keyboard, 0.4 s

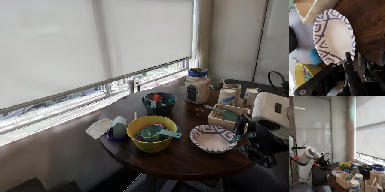R 234 328 394, -24 71 66, 23 70 -67, 18. Camera 401, -3 38 93, 100 7 0

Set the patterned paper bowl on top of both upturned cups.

> d2 f1 k1
